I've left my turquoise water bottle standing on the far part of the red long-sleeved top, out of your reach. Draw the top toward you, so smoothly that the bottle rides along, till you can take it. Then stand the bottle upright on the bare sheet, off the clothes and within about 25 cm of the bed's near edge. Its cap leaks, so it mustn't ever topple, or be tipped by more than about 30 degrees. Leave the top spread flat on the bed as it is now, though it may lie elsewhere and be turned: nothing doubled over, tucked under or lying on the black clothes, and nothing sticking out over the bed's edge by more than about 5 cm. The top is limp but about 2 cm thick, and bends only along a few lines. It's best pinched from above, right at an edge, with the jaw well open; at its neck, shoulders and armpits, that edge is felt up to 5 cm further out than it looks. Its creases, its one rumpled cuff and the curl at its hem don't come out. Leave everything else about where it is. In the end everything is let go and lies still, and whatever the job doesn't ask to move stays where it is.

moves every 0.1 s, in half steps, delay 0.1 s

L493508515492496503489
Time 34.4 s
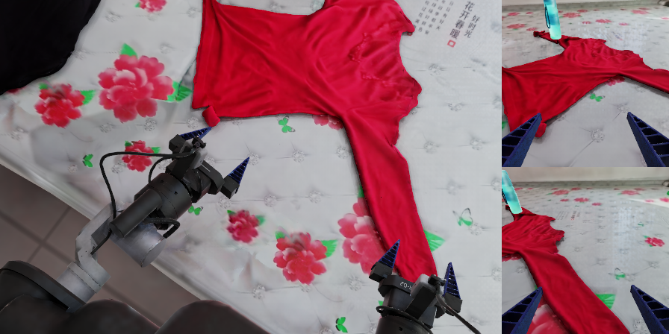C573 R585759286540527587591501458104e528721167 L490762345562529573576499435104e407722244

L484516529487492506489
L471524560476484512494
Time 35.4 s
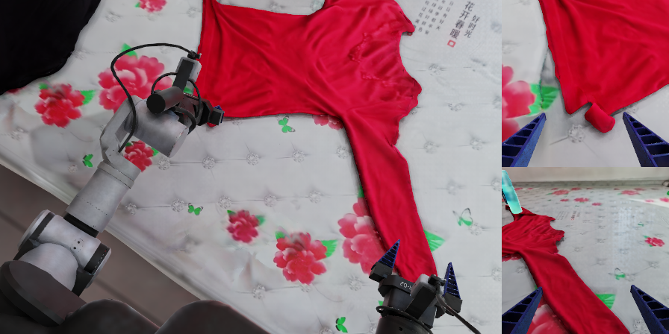C573 R585759286540527587591501458104e528721167 L470784381521580556595497468093e426717285

L476542542480486509500
L487524516489494505500
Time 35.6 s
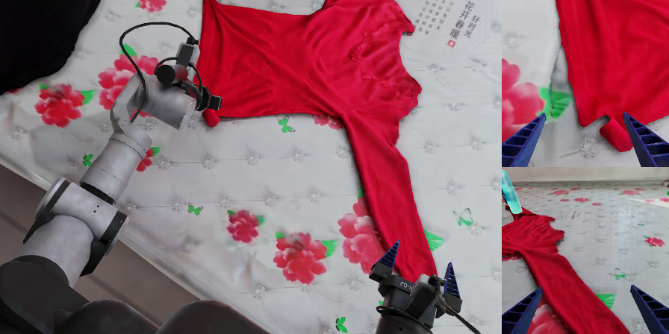C573 R585759286540527587591501458104e528721167 L467789387514586549597499474093e433711295

L493506505
hold
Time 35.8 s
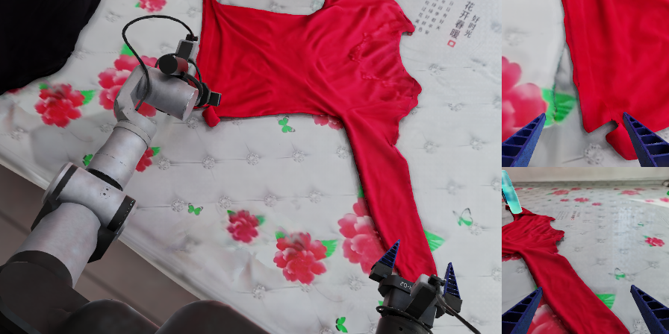C573 R585759286540527587591501458104e528721167 L466791388512588547597500476093e436707299

hold
hold
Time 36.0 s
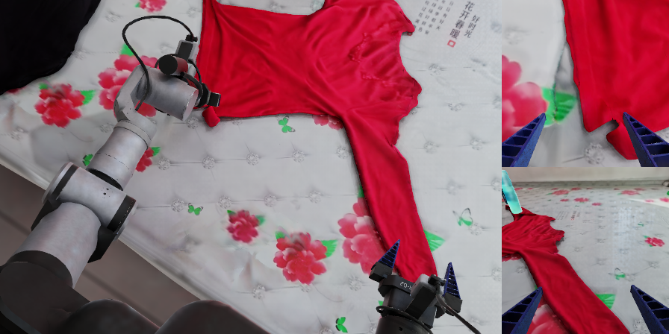C573 R585759286540527587591501458104e528721167 L466791388512588547597500476093e436707299

hold
Le476488515
Le458470530
L492504499e458462535
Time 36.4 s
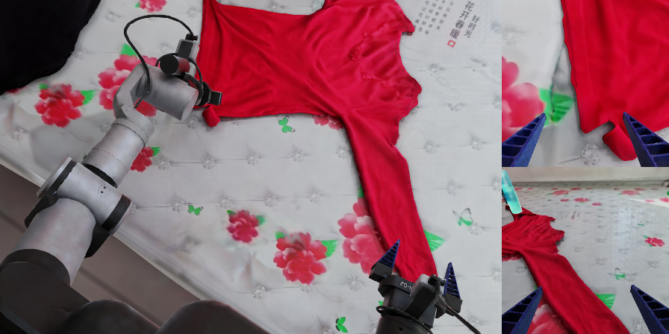C573 R585759286540527587591501458104e528721167 L467791388513587547597498477093e434705301

L491502501
L476496512
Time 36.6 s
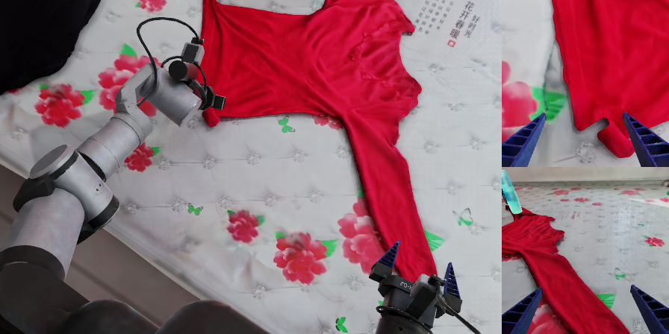C573 R585759286540527587591501458104e528721167 L469792386513588546596500472093e432703303

L472488520502488496500
L479490515501490494500
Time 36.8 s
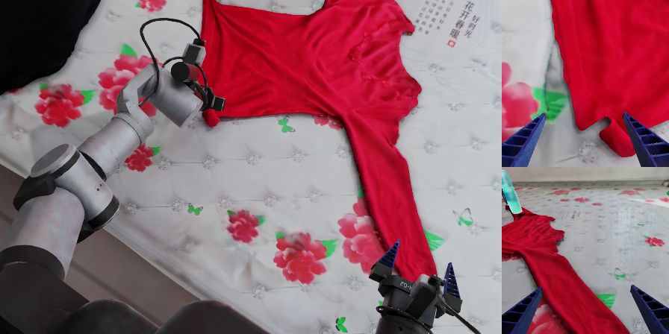C573 R585759286540527587591501458104e528721167 L468792387512588546596501473093e431702303

L487494509
L494500502
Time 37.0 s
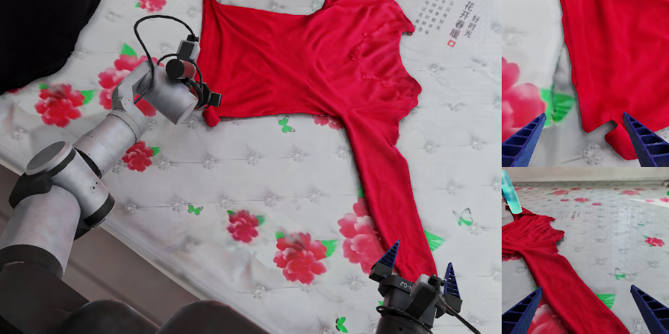C573 R585759286540527587591501458104e528721167 L466791388512588547597500475093e430702304

hold
hold
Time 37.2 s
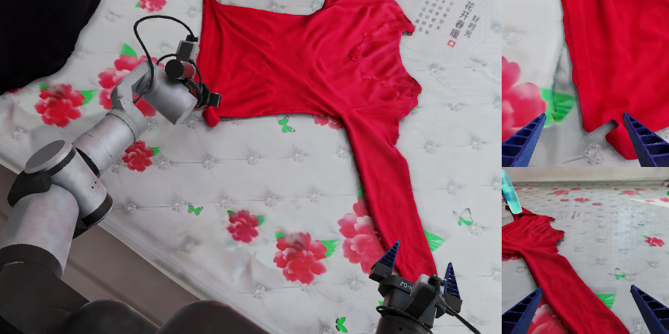C573 R585759286540527587591501458104e528721167 L466791388512588547597500475093e430701304

hold
hold
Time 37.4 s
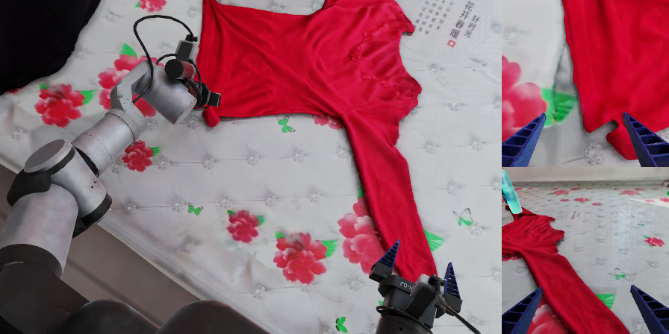C573 R585759286540527587591501458104e528721167 L466791388512588547597500476093e430701304

hold
L501506502500502500500
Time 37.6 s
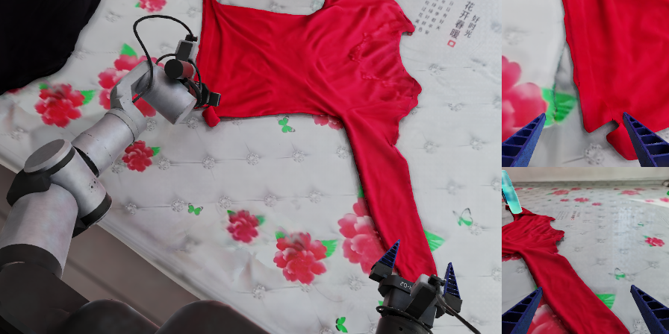C573 R585759286540527587591501458104e528721167 L466791388512588547597500476093e430701305

L501512502503506500500
L502512499
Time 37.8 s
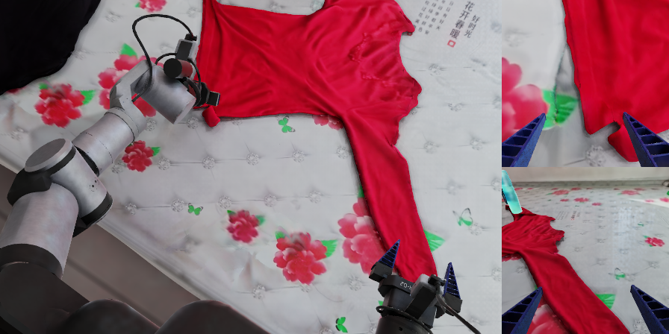C573 R585759286540527587591501458104e528721167 L466791389513587547597500475093e430701305

L500514497500506500500
L503516500500508500500
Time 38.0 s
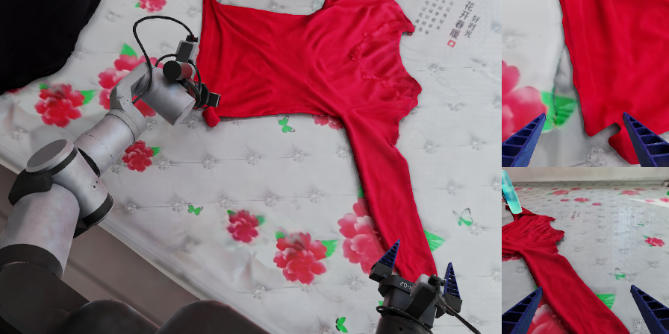C573 R585759286540527587591501458104e528721167 L466793389514587548596500473093e430701304

L503514500
L502510499
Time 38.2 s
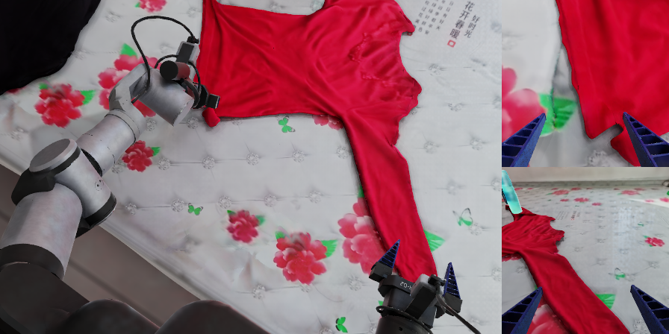C573 R585759286540527587591501458104e528721167 L466794389515587548595500470093e431701305

L500510497
L503510498
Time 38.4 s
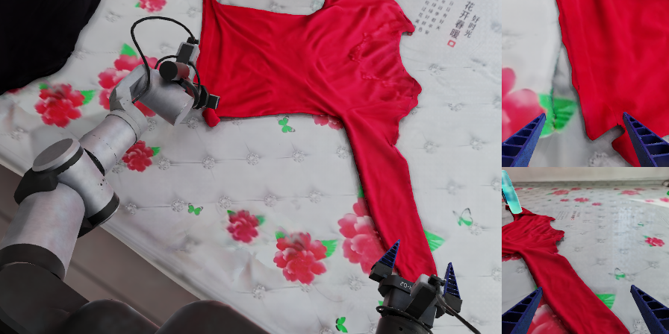C573 R585759286540527587591501458104e528721167 L466795390515587548595500470093e433701305

L503510498
L502510496
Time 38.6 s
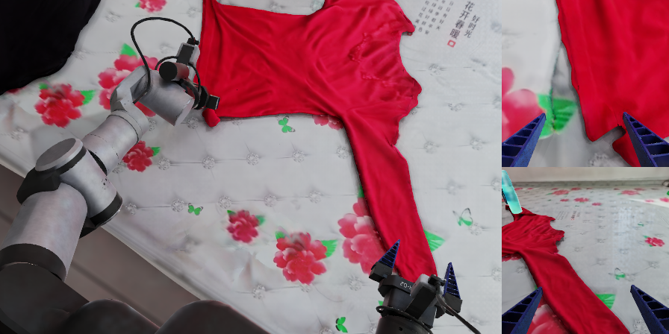C573 R585759286540527587591501458104e528721167 L466796390515587548595500470093e434701305

L502510496
L502512496
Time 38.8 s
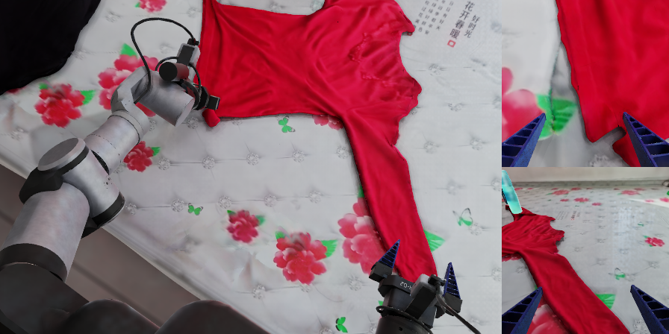C573 R585759286540527587591501458104e528721167 L466796390515587548595500470093e435701305

L500500500
L500500500
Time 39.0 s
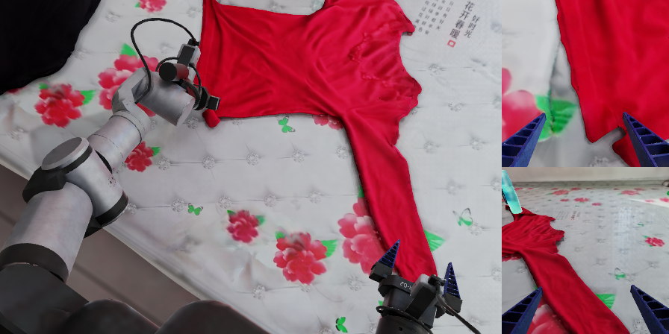C573 R585759286540527587591501458104e528721167 L466797390515587548595500470093e436700305

hold
hold
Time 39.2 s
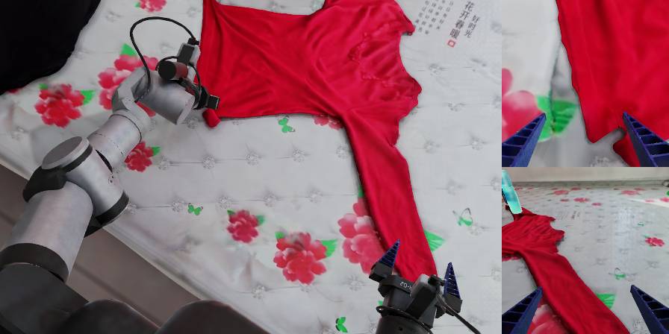C573 R585759286540527587591501458104e528721167 L466797390515587548595500470093e437700305

L503504498500500500479
L503504498500500500479
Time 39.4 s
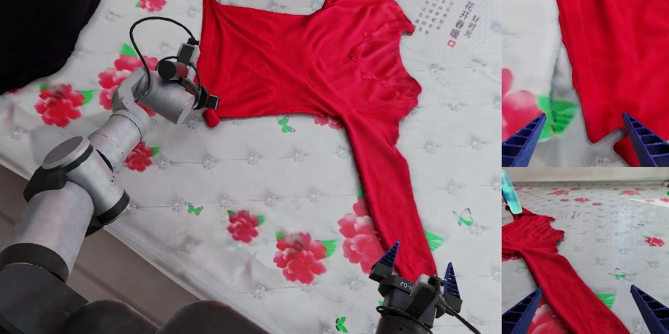C573 R585759286540527587591501458104e528721167 L466797390515587548595500470093e437700305

L499504498500500500460
L496502498500500500460
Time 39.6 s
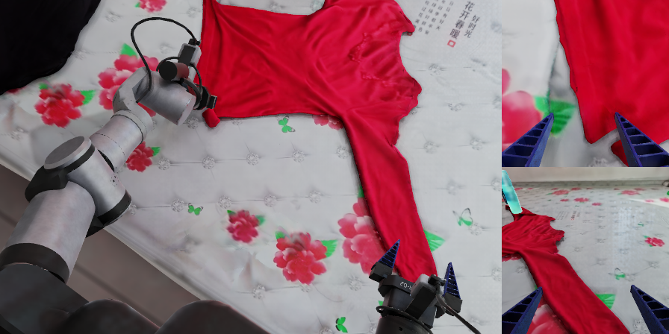C573 R585759286540527587591501458104e528721167 L466797390515586548595500470068e437700305

L498502497500500500460
L497502500501500502460
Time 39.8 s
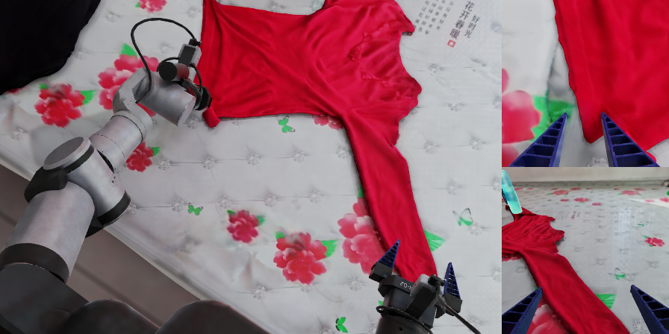C573 R585759286540527587591501458104e528721167 L467797390515586548595500470036e437700305

L497502500500500500471
L500500500500500500488
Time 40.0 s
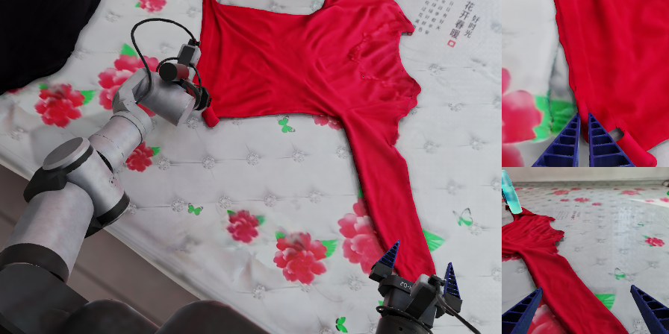C573 R585759286540527587591501458104e528721167 L466797390515586548595500470011e437700305

L500500500500500500490
L500500500500500500490
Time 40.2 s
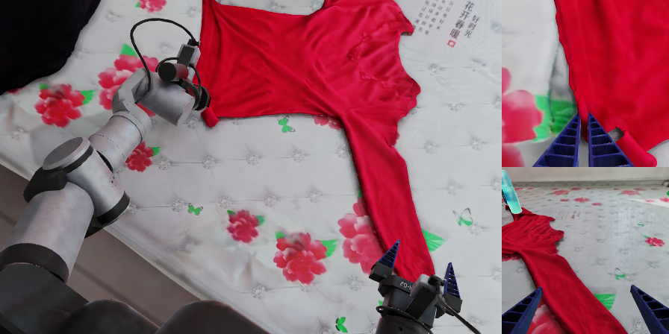C573 R585759286540527587591501458104e528721167 L466797390515586548595500470011e437700305

L502500499500500500490
hold
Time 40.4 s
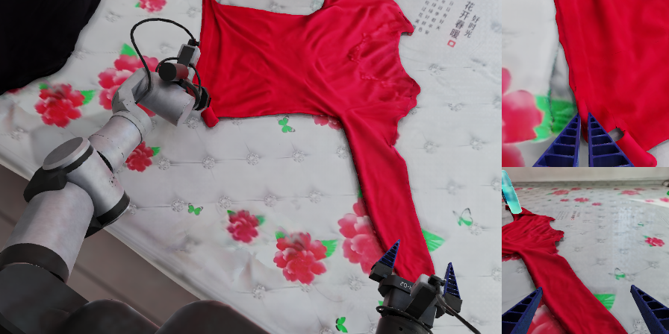C573 R585759286540527587591501458104e528721167 L466797390515586548595500470011e437700305

hold
hold
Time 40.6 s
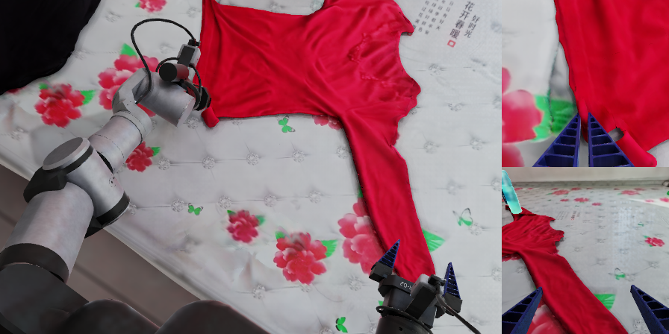C573 R585759286540527587591501458104e528721167 L466797390515586548595500470011e436701305

hold
L498498497
L497496495500496500490
L494494487500494500490
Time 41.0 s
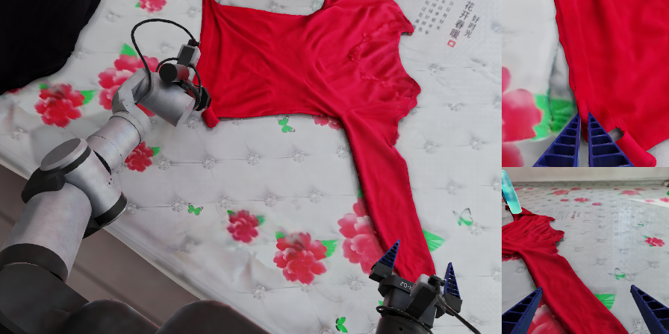C573 R585759286540527587591501458104e528721167 L466797390515586548595500470011e436701305

L489494481500494500490
L483496473500496500490
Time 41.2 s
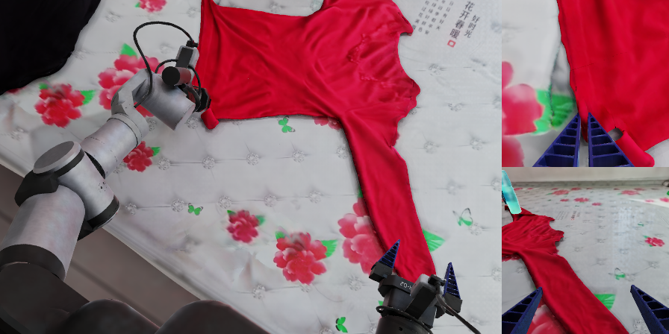C573 R585759286540527587591501458104e528721167 L465796388514586548596500473010e431702303

L482494468500494500490
L479496461501492502490
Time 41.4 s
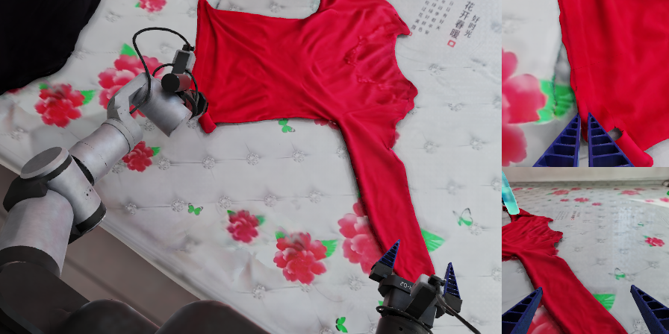C573 R585759286540527587591501458104e528721167 L463796385512587548597500476010e426704302

L480496455500492500490
L475498447500492500490
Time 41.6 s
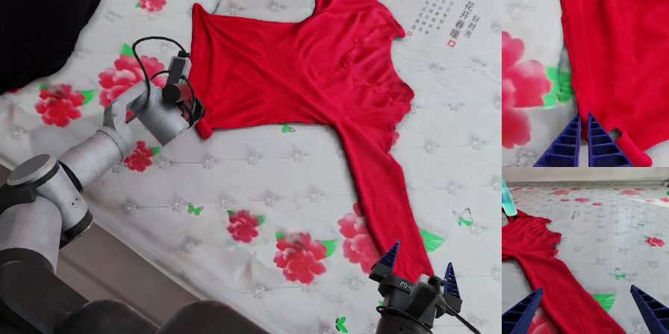C573 R585759286540527587591501458104e528721167 L461796380510587549598500479010e420706299

L472498444502490499490
L471500435500492500490
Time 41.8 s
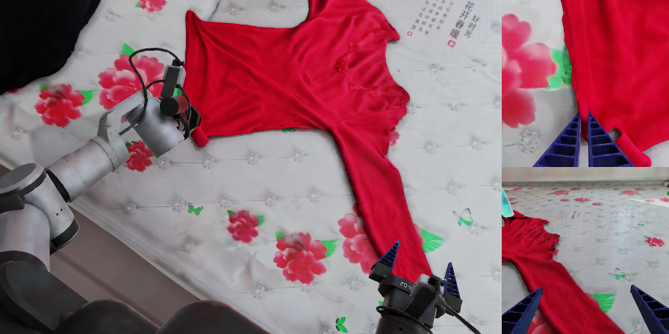C573 R585759286540527587591501458104e528721167 L459795376509587549598500481010e416707296

L470498433500494500490
L469498432500494500491
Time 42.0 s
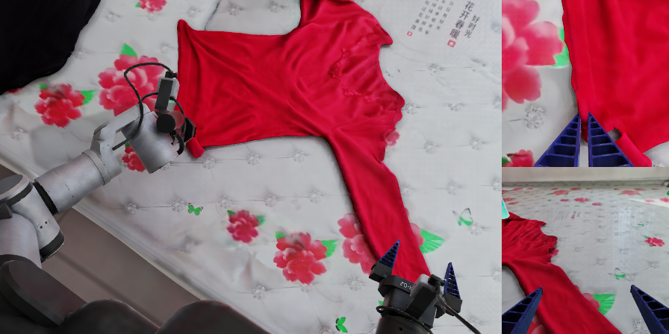C573 R585759286540527587591501458104e528721167 L456796369507587549599500485010e410709292

L469498429500492500491
L472498426500492500491
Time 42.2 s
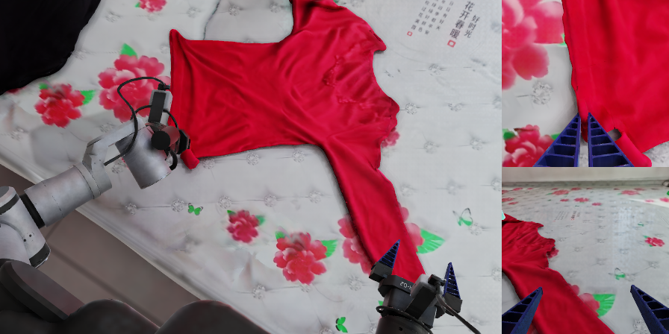C573 R585759286540527587591501458104e528721167 L453796362506587550599500487010e405710288

L472498426500492500491
L472498426502492499491
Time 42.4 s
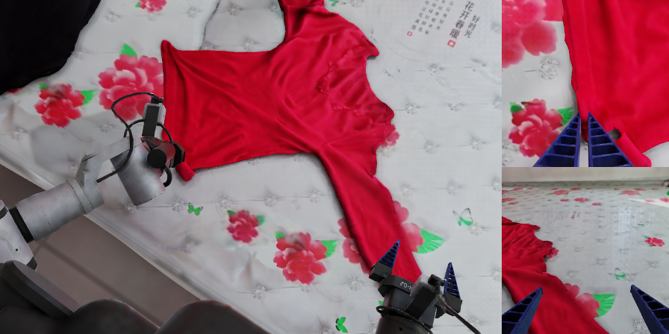C573 R585759286540527587591501458104e528721167 L450796354504587550600501490010e400710283

L476498424500492497491
L479500422499492498491
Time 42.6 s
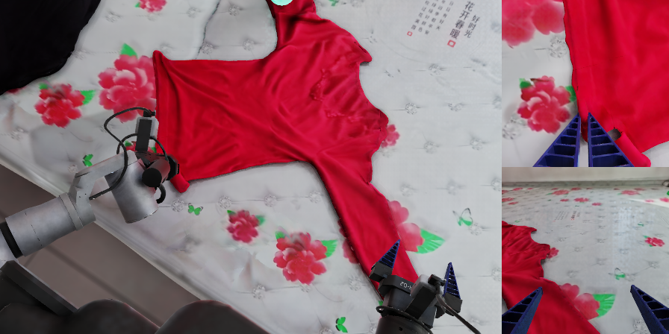C573 R585759286540527587591501458104e528721167 L446795345503586551600501494010e395711276

L480500423500492500491
L482500422500492500491
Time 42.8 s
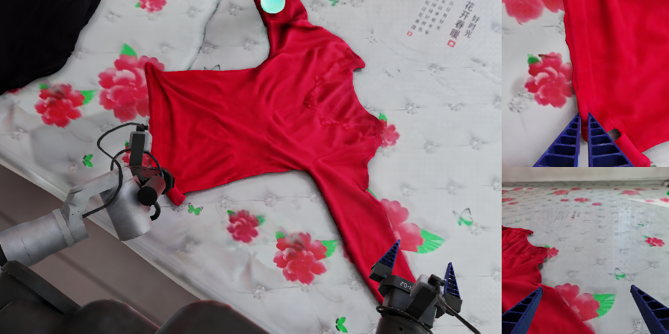C573 R585759286540527587591501458104e528721167 L444795337501586551600500497010e392711270

L484502418497492500491
L486500419497492500491
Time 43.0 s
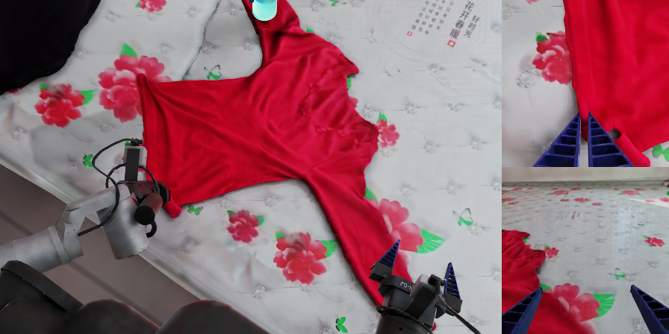C573 R585759286540527587591501458104e528721167 L441795329500586551600501500010e390711264

L489500419499492498491
L494502419499490498491
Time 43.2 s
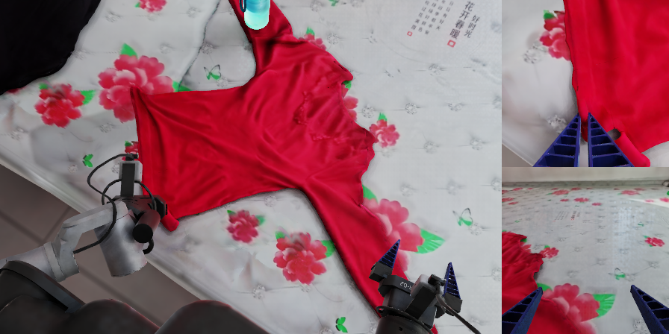C573 R585759286540527587591501458104e528721167 L440795321498586550600501503010e388711258

L494502419500490500491
L498500425500492500491
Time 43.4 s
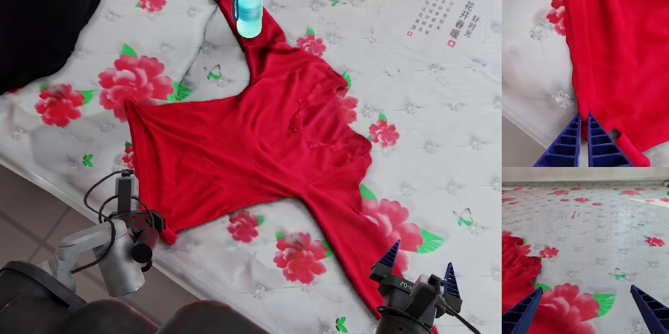C573 R585759286540527587591501458104e528721167 L439795313496586551600500506010e387711252

L501502428497492500491
L504502436499492498491
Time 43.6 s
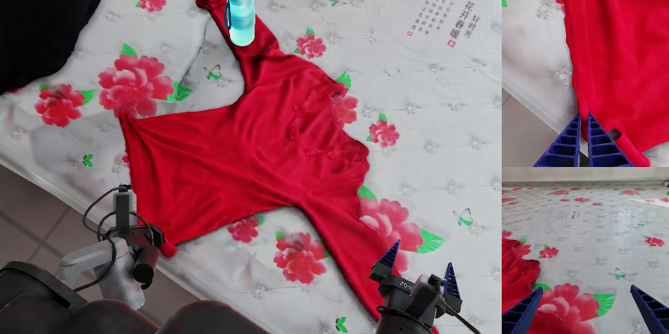C573 R585759286540527587591501458104e528721167 L439795307495586551600501509010e387711247

L505500442499492498491
L506500449497492500491
